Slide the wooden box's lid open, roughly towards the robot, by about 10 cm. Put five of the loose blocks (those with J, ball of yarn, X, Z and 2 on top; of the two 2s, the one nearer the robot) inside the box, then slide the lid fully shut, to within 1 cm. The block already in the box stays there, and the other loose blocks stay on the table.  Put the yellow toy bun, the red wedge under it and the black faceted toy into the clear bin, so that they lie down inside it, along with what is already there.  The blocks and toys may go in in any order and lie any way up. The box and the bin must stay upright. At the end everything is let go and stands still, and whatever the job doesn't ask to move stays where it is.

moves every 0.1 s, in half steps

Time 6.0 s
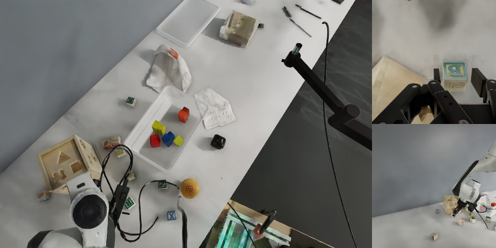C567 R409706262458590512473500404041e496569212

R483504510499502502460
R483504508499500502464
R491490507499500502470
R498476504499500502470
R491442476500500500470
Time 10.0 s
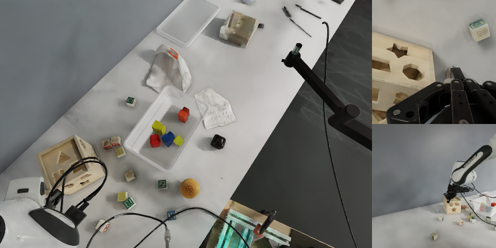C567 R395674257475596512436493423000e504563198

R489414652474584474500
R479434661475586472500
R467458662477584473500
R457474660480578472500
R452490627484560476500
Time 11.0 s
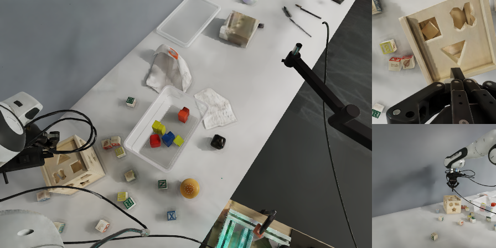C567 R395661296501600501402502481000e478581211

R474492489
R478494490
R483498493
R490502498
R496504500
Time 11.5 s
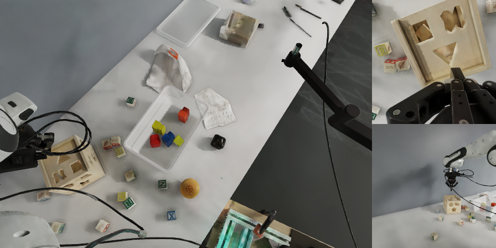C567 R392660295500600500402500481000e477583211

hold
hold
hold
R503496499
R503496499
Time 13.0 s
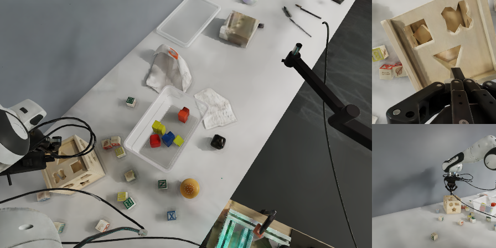C567 R392672296502600499401502483000e474586212

R493564512
R492544508502494505500
R493526506500494504500
R494516504500494504500
R496514505500494504500
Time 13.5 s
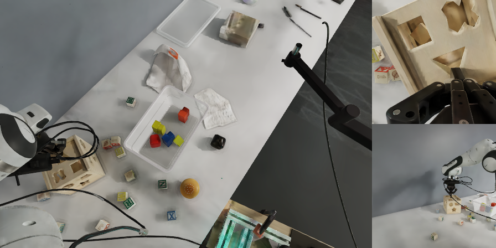C567 R392678297503600499401503484000e472588212

R496514505500494504500
R505514489500494504500
R514514473500494504500
R528514449500496504500
R542514427
R555514408
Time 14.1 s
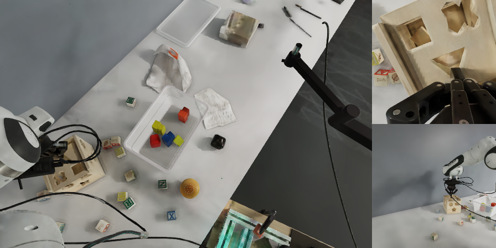C567 R393678293501600500402501483000e475584209

R562512396
R566512393
R568512392
R566512402
R562512411
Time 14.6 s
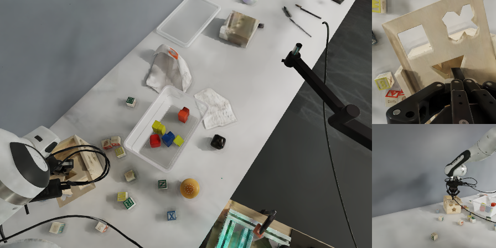C567 R401678279501600500402501481000e484574202

R547512436
R535512454
R525512472
R519512482
R517512486
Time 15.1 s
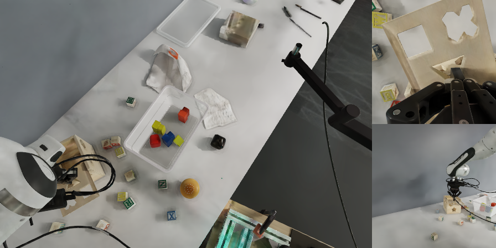C567 R404678274500600498402500481000e489570201

R516512487
R516512489
R515512491
R511512496
R510512498
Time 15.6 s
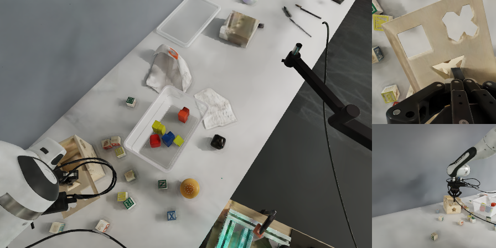C567 R405678272500600499402500481000e491569200

R510512498
R510512498
R510512498
R509512499
R509512499
R509512499
R509512499
R509512499
R509512499
R509494499
R509476499
R530448506504492500540
R547418512506484502540
R596428520506476507540
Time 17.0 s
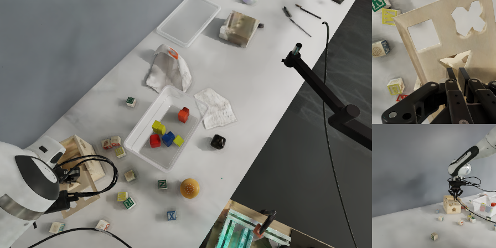C567 R409674275501600504403502478016e495567200

R638448523506470511540
R663506520505468513540
R667552511505468513534
R648590496506470511525
R626606491507470509516
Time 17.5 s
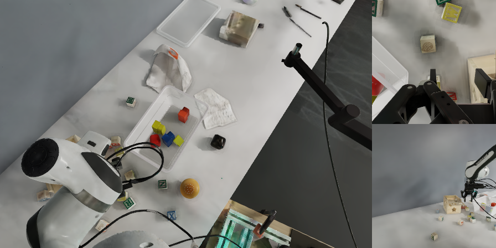C567 R437681280498600509407501463059e516560204

R587586490508476508507
R556562496508480506500
R526524505507486505500
R508498512505490504500
R499484522503494503500
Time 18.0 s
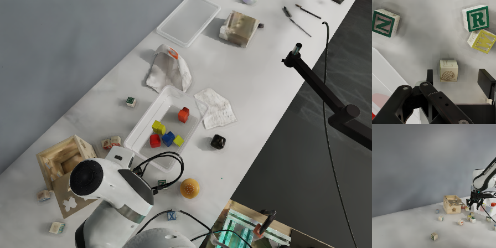C567 R447693276496599511410502456062e519559205

R496478524503494503500
R496478524503496503500
R496478524503496503500
R497480523
R497484516
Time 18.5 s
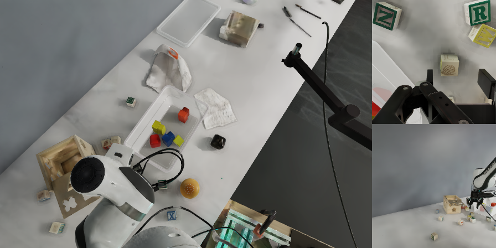C567 R447692278495599512411501455062e520559205

R499490508
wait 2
R502502496
R502502496
R502502496
R502502496
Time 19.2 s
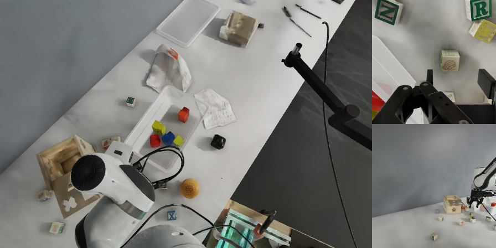C567 R447690279494599512411500454062e521559205

hold
hold
hold
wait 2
R498510504508502506500
R498518506518504510500
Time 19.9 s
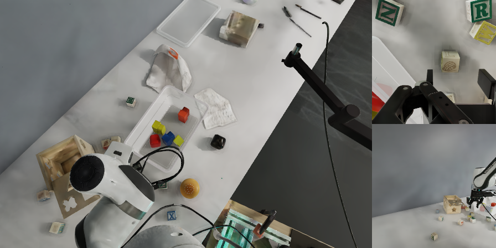C567 R447691279494599514411501454062e520559205

R495536507523504512500
R497554503522504514500
R494568504515504511500
R493576510509504508500
R492574518505504504500
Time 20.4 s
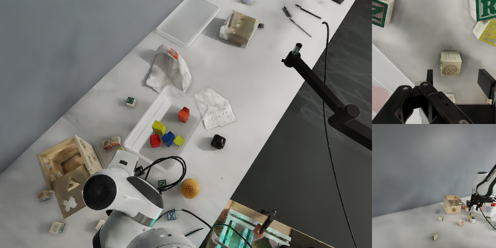C567 R446698280489597522410500456062e515560205

R492572523
R498554525506500501460
R498538525506500501460
R499520522506498501460
R498510519506498502460
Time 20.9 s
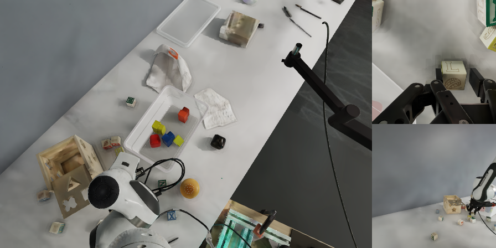C567 R445706281490597523410501456036e505563206

R499506517506500502460
R500504515504500502468
R502488512504500502470
R503470508504500502470
R497420507503486499470
